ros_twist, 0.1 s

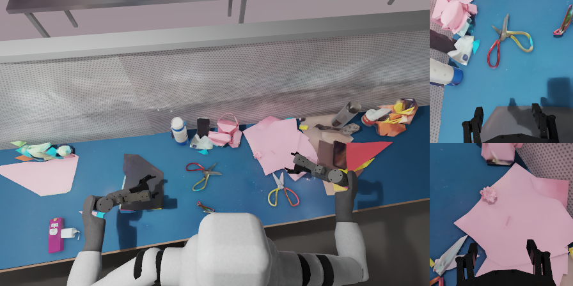R 451 -323 154, 51 53 -68, 85 -39 34, 72. L 314 332 152, 46 -62 -63, -88 -19 -45, 72. Camera 56 57 1256, 40 0 -92, 2 -100 1

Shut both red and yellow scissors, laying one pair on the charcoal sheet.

right_twist: {linear: {x: 0.000, y: 0.001, z: -0.005}, angular: {x: -0.12, y: -0.08, z: 0.16}}
right_gripper: {position: 0.072}
left_twist: {linear: {x: 0.019, y: -0.029, z: -0.002}, angular: {x: 0.11, y: -0.07, z: -0.23}}
left_gripper: {position: 0.072}
